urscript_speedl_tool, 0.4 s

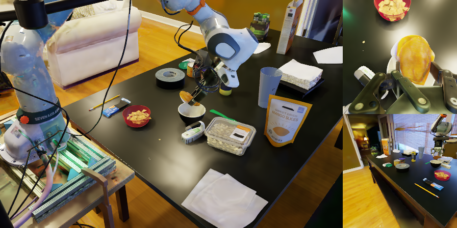R 87 601 984, -55 82 13, 22 0 97, 59. Camera 716, 0 57 82, 100 0 0

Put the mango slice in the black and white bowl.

speedl(in_tool([-0.045, 0.004, 0.094, 0.00, 0.00, 0.00]), a=5)
rq_move(200)
